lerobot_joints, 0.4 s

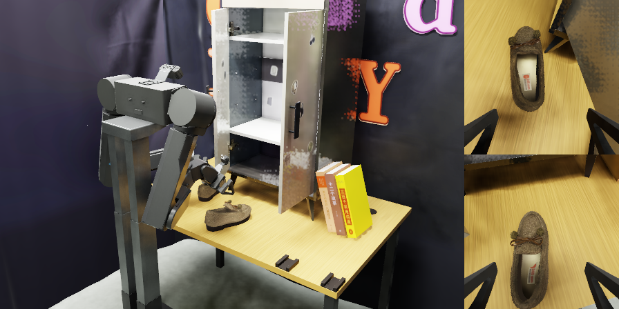R joints 20 -7 28 -114 21 -34 56, 284 -89 186, 68 -13 -72, -20 -98 -1, 99. L joints 1 -16 -33 108 26 51 -44, 388 159 168, 71 -2 -71, 23 -94 26, 99. Camera -984 -1206 952, 72 61 -34, 65 -76 0
{"right_j1.pos": 20.2, "right_j2.pos": -7.2, "right_j3.pos": 28.3, "right_j4.pos": -114.1, "right_j5.pos": 21.2, "right_j6.pos": -33.8, "right_j7.pos": 56.3, "right_grip.pos": 99, "left_j1.pos": 1.0, "left_j2.pos": -16.2, "left_j3.pos": -33.1, "left_j4.pos": 108.2, "left_j5.pos": 25.9, "left_j6.pos": 50.7, "left_j7.pos": -44.0, "left_grip.pos": 99}

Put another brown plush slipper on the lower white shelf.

{"right_j1.pos": 21.0, "right_j2.pos": -5.1, "right_j3.pos": 34.0, "right_j4.pos": -111.6, "right_j5.pos": 21.0, "right_j6.pos": -40.1, "right_j7.pos": 55.9, "right_grip.pos": 99, "left_j1.pos": 3.6, "left_j2.pos": -17.3, "left_j3.pos": -36.0, "left_j4.pos": 104.5, "left_j5.pos": 21.4, "left_j6.pos": 51.9, "left_j7.pos": -48.3, "left_grip.pos": 100}
